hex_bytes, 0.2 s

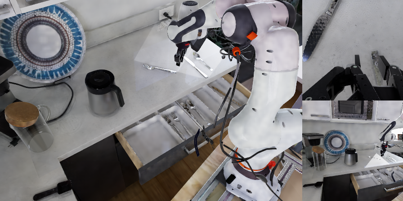R 158 872 1033, -4 100 1, -47 -1 -88, 35. Camera 936, 0 76 65, 100 0 0

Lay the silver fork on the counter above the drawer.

75E8868127F28217619AA
